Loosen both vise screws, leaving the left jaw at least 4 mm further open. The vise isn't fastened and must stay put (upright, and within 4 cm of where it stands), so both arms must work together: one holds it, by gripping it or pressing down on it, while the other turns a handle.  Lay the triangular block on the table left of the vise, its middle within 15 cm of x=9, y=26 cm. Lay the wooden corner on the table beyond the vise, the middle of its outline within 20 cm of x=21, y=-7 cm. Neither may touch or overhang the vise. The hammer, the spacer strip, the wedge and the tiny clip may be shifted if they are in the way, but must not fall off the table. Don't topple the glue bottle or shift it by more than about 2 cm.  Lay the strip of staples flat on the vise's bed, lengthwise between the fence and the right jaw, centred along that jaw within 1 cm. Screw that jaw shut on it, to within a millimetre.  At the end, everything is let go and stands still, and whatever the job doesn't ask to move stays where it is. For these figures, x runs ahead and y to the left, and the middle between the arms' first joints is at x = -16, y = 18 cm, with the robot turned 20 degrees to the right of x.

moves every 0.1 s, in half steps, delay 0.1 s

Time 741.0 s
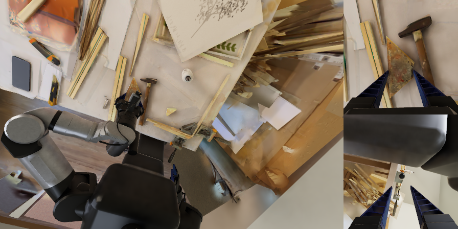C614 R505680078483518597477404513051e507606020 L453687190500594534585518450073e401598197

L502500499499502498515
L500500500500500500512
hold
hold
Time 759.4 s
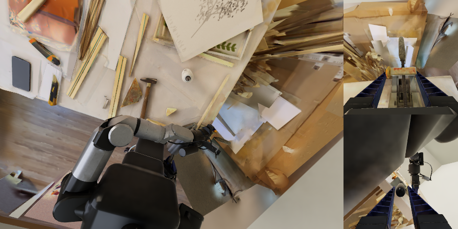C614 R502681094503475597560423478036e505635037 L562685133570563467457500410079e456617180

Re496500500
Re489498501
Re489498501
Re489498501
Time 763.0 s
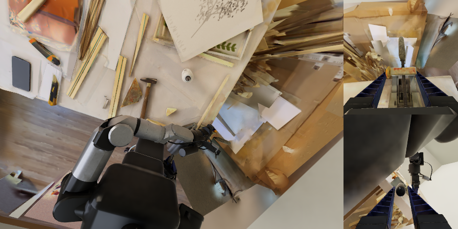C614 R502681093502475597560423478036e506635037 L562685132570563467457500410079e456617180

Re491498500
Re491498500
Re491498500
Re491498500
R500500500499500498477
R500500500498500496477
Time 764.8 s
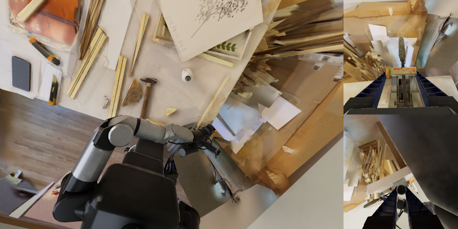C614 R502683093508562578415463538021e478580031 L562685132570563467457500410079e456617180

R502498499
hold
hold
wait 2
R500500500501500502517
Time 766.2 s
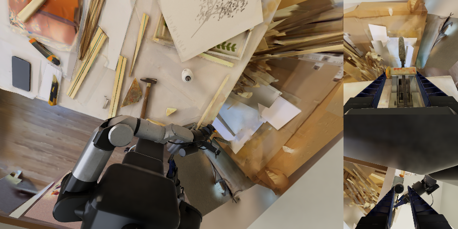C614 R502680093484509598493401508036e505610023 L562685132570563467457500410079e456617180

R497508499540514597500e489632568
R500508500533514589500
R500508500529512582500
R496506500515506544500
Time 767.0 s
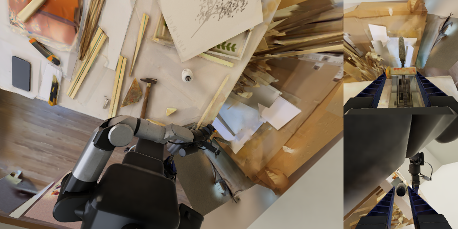C614 R501681093502475597560423479036e505635037 L562685132570563467457500410079e456617180

hold
R502502499499500498477
R500500500500498496477
R500502500487494464487
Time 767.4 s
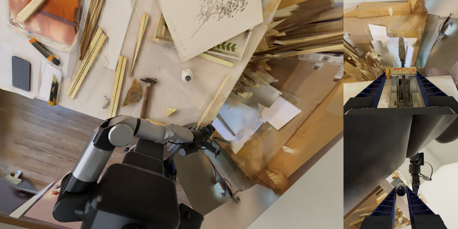C614 R502681093502475597559422479021e506632034 L562685132570563467457500410079e456617180

R498502501474490432493
R500502500465486412493e482396434
R500502500460484403493e462380443
R502504499456484399490
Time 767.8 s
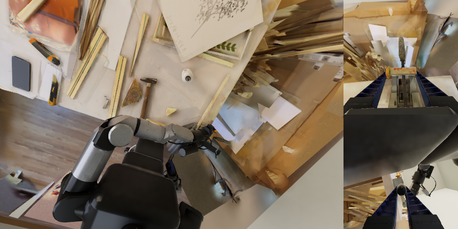C614 R501682093485503599503400504021e503616026 L562685133570563467457500410079e456617181

R502502499454484400490
R504502498451484402490
R505502497450486404490
R505502497454488411490
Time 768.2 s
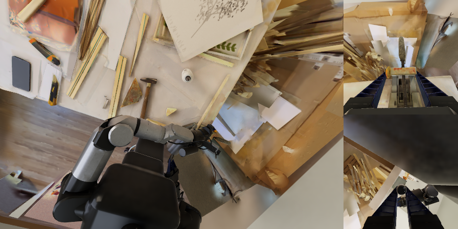C614 R502683093492547588435431531021e489592025 L562685133570563467457500410079e456617181

R505500497457492421490
R504498498477498458490e456450536
R502498499492500490490e504480500
hold
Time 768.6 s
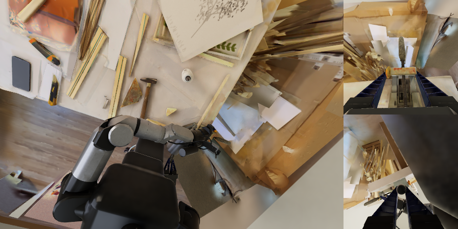C614 R502683092508562578415463538021e476579032 L562685132570563467457500410079e456617181

hold
hold
hold
R501498497500500500528
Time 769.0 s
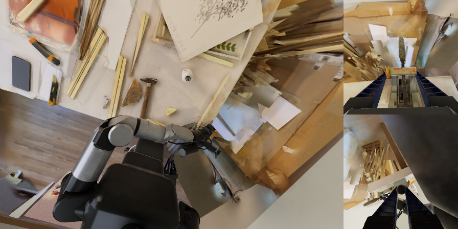C614 R502683093508563577415463538021e477578032 L562685132570563467457500410079e456617181

R501496497502500499528
R498482476503500505519
R497468454503502510500e544466476
R533460468507492505500e575470459
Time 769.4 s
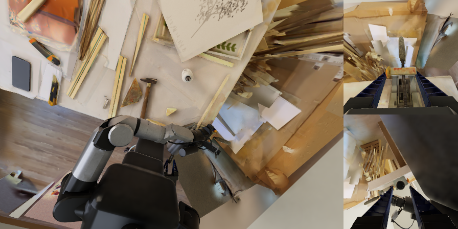C614 R503679088507561579417460538047e482577029 L562685132570563467457500410079e456617181

R564456497513480502500
R595456532519460494500
R603460551522446490500
R607470562523426480500
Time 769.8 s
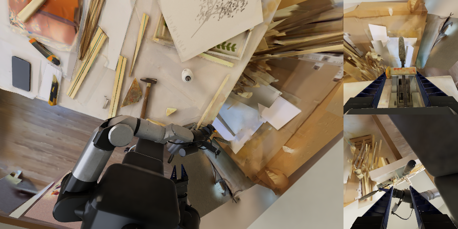C614 R519670092486551585410457511047e506578022 L562685132570563467457500410079e456617181

R608484559524412473500
R616496557518414467500
R619504555514422463500
R618504554509434463500e650546570
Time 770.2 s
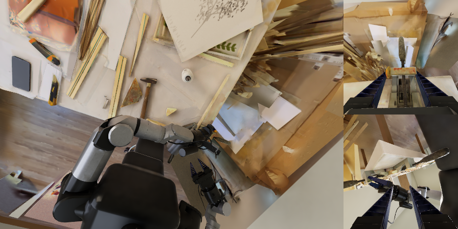C614 R541668104447548570416478451047e544589024 L562685132570563467457500410079e456617181

R623504553505444463500e628534583
R622500556501454465500
R623498558500458466500
R618506554493460467500
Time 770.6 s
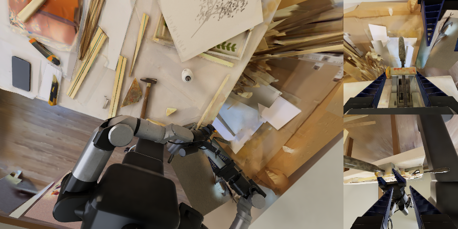C614 R565668115438561549437497422047e570595042 L562685132570563467457500410079e456617181

R619512555489462467500
R590528535484466475500
R563540523479468482500
R530526513486482492500
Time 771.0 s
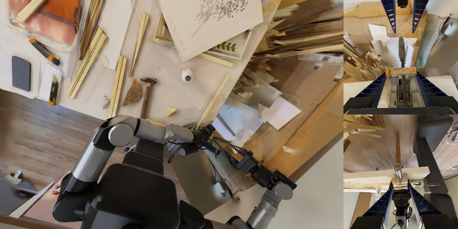C614 R583675121441577523460496409047e582597062 L562685132570563467457500410079e456617181

R509504513
hold
hold
hold
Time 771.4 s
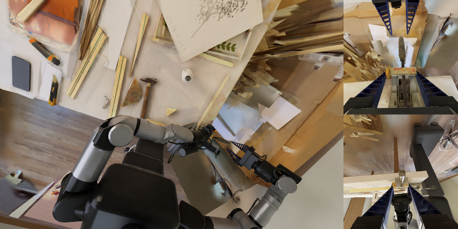C614 R584675123441578521461496408047e584600068 L562685132570563467457500410079e456617181

R491512500488502502490
R481522503474502503490
R469534510455496502494
R461544512441492501500
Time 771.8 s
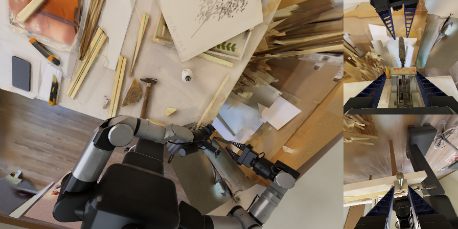C614 R581680122440580505461476411038e584603075 L562685132570563467457500410079e456617181

R471532514446490498500
R483518507454488496500
R493506504476494497500
R497502506e501494518
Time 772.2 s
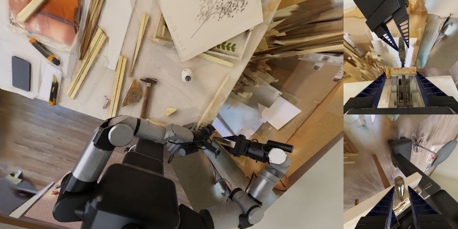C614 R576685123442578475466449421038e584609090 L562685132570563467457500410079e456617181

Re504490503
hold
hold
hold
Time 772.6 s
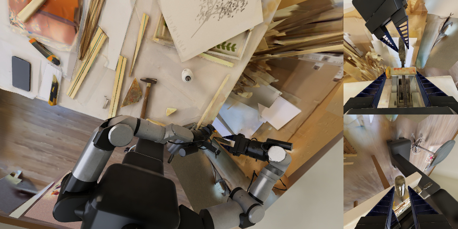C614 R576685123442578475465449421038e585609091 L562685132570563467457500410079e456617181

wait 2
R499498503504500500476
R500498504507500501476
R499500503540506503487
R498500505574512505492
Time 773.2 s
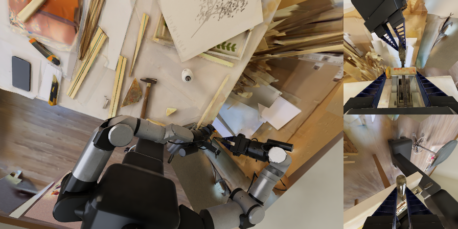C614 R576685124441580487465460415022e584607084 L562685133570563467457500410079e456617181

R500500500584510499492
R500498500586504491492
R501498497578502484490e470472400
R501498497571500479490
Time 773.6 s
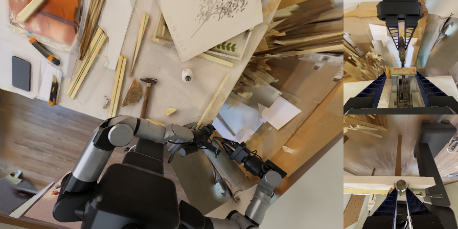C614 R576685125445573540462520410022e580602059 L562685133570563467458500409079e456617181

R501498497566500475490
R502498499563502474490
R500496500566504471490
R501496502569506467490
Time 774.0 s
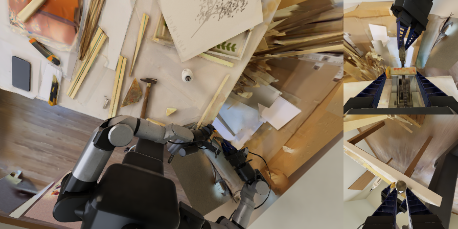C614 R577684125458555572473569432022e568610045 L562685133570563467457500410079e456617181

R501494502575512461490
R501494502578518459490e390620492
R503492501581532460490e385628522
R506492503584542461490
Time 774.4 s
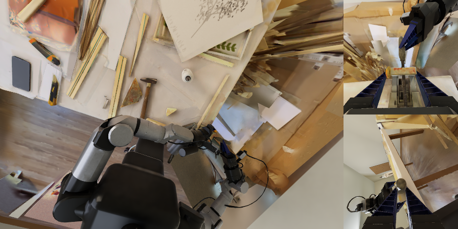C614 R577684125481515597495599484022e549631043 L561685133570563467457500410079e456617181

R505492502571544472490
R505494502559542483490
R504496503532522492490
R504498503509506500490
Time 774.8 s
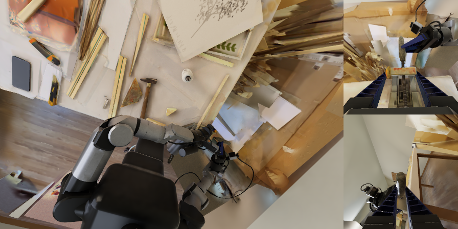C614 R577683125507475597512596524022e539647055 L561685133570563467457500410079e456617181

R503498501
hold
R503496501
R503496501
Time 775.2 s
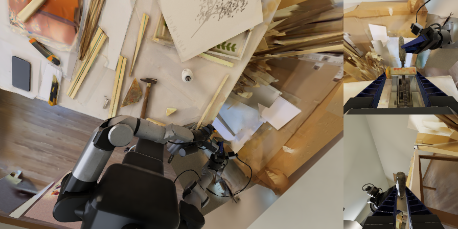C614 R577683125507475597512596524022e539648058 L562685133570563467457500410079e456617181

hold
hold
hold
R501498502498498501516
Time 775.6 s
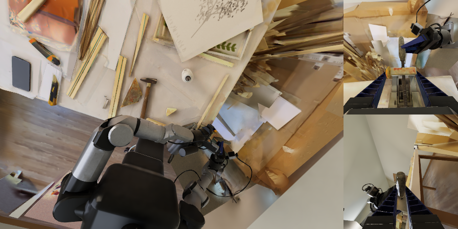C614 R577683125507475597512596524022e539647056 L562685133570563467457500410079e456617181

R501500502496496500516
R500504500471480509512
R495510498446464518500
R491502496430456527500
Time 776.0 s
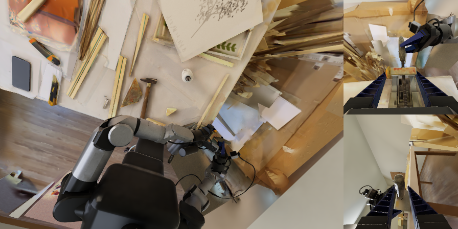C614 R578683126494495600503600506037e543640050 L562685133570563467457500410079e456617181

R487506498421456539500
R486504496415466544500e591390466
R488508495410476547500e599394502
R490506494405486548500
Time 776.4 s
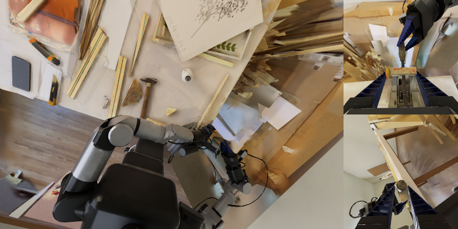C614 R577684125464544582476581446037e560619043 L562685133570563467457500410079e456617181

R494506494403494544500
R493508492400498539500
R496506493402500533500
R502504492401500520500
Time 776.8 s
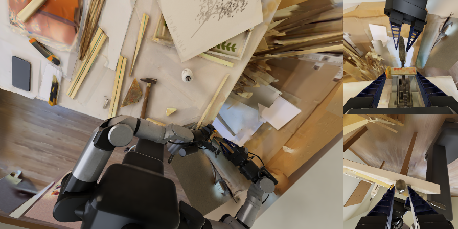C614 R576684125443574536460514409037e579604059 L562685133570563467457500410079e456617181

R504504495398496510500
R505500502413490500500
R504498507425486493500
R505498504459492495500
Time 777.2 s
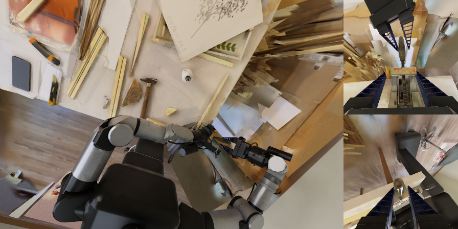C614 R576685123442579480465453419037e585607083 L562685133570563467457500410079e456617181

R501500506490498499500
R504504495
hold
R501504497
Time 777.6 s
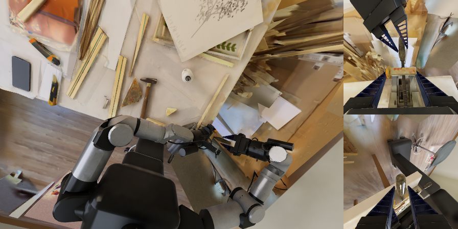C614 R576684124442578476466450420037e585609092 L562685133570563467457500410079e456617181

R500504496
R499504498
hold
hold
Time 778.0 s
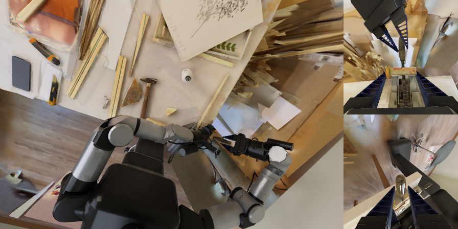C614 R576685123442578476466450421037e585609091 L562685133570563467457500410079e456617181

hold
hold
R500500500503502501476
R500500500507502501476
R501498502540508503487
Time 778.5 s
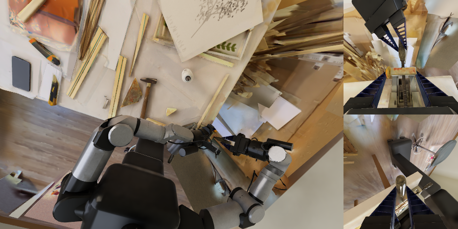C614 R576685124442578478465451420022e584607086 L562685133570563467457500410079e456617181

R502498504574512505492
R501498502586508498492
R503498501586504491492e478456382
R502498499578502484490e471472402
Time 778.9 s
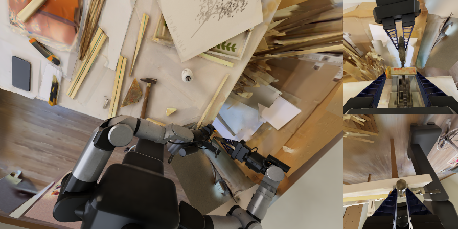C614 R576685125442576529462506408022e582602065 L562685133570563467457500410079e456617181

R504498498571502479490
R504498498566500475490
R504496498565502473490
R503496501566504471490
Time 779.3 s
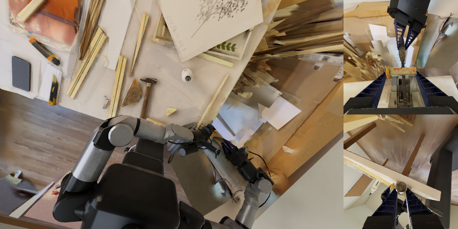C614 R577685125454561565469558424021e572606048 L562685133570563467457500410079e456617181

R503496501569506467490
R503494501575514461490e395608462
R503494501579520457490e390622490
R504492500582532457490
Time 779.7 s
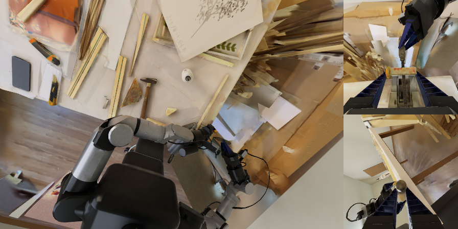C614 R577684125474527593489595469021e554626042 L561685132570563467457500410079e456617181

R505492502584542461490
R505494502570544473490
R507496501558540484490
R505498502532522492490
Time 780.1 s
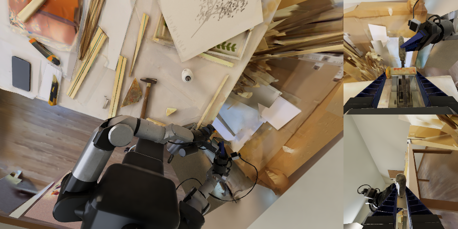C614 R577683125503479598512597521022e540644052 L561685132570563467457500410079e456617181

R504500503509508500490
hold
hold
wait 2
R502500499498498501516
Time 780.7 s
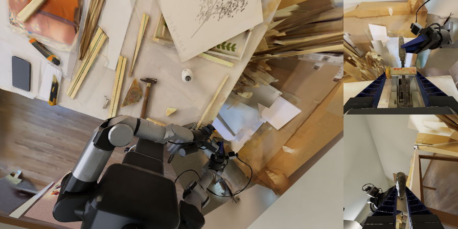C614 R577683126506475596512596525022e540647057 L562685133570563467457500410079e456617181

R502500499496496500516
R500502500471480509512
R495506498448464517500
R493498495432456526500
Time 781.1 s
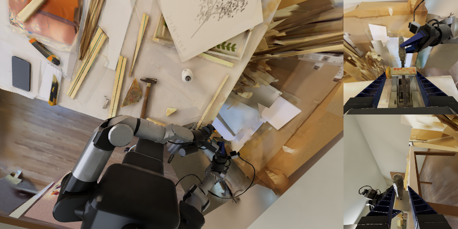C614 R578684126495495600503600506037e544640050 L562685133570563467457500410079e456617181

R490500499421456539500
R487500498416466546500e592388468
R486504496412474548500e600394504
R490504494408486548500
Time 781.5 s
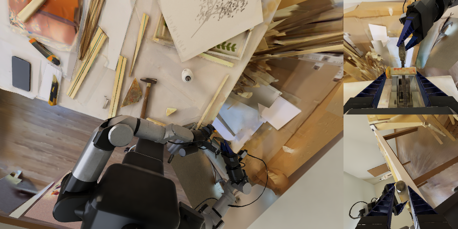C614 R577684125464544582475580446037e560619043 L562685133570563467457500410079e456617181

R495502496405492543500
R492504493402496538500
R496502493402500533500
R502502492400500521500
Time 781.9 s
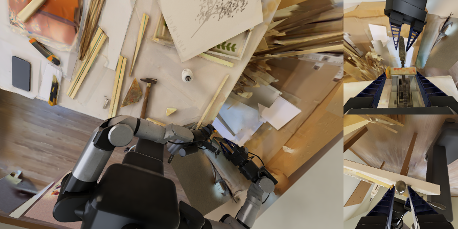C614 R576685124444574536460514409037e579604059 L562685133570563467457500410079e456617181

R505500497398496510500
R506494503413490500500
R504496507426486495500
R506496506461492496500
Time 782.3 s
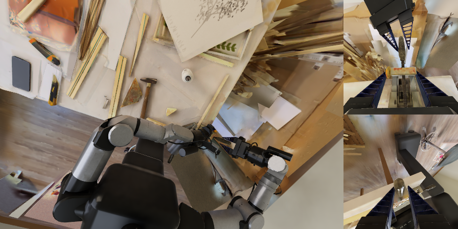C614 R576685122442579480465453419037e585607083 L562685133570563467457500410079e456617181

R502496508490498499500
R503498494
hold
hold
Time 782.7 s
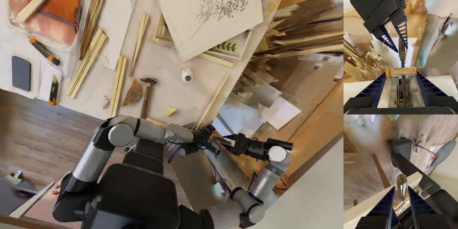C614 R576685124442578476466450420037e585609092 L562685133570563467457500410079e456617181

R503500496
R503500496
hold
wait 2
R502500499503502501476
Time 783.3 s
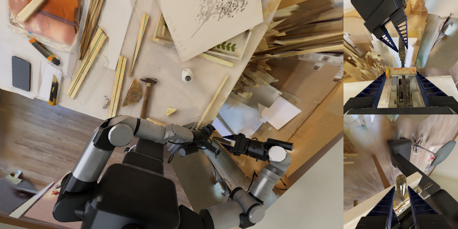C614 R576685123442578476466450421037e585608090 L562685133570563467457500410079e456617181

R500500500507502501476
R500500504533506502487
R498500505557510505492
R498500505573510501492
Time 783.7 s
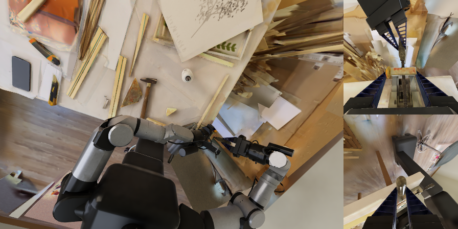C614 R577685124440580496463468413022e585605080 L562685133570563467457500410079e456617181

R499500503582506496492e485456385
R500500500577502490490e477464403
R499500498569500485490
R500498500564500479490
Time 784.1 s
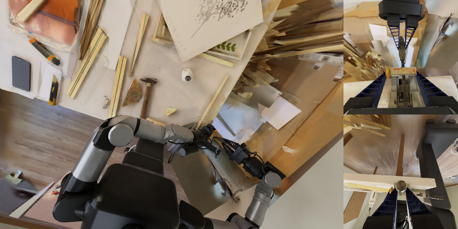C614 R577685125446572542463525410022e580600059 L562685133570563467458500409079e456617181

R502498499560502476490
R500498500560502476490
R500498500561502473490
R501496502563506470490
